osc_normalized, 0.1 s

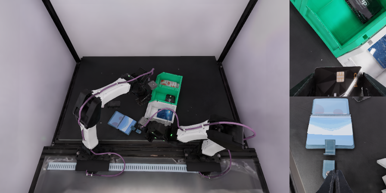R 135 32 68, 40 68 -62, 87 -49 2, 0. L 323 11 119, 17 -37 -91, -81 -59 8, 52. Camera -182 -3 965, 51 3 -86, 2 -100 -2

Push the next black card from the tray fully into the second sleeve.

[-0.003, -0.049, 0.026, -0.104, 0.002, 0.026, 1.00, -0.042, 0.080, -0.030, 0.005, -0.004, -0.108, -0.10]
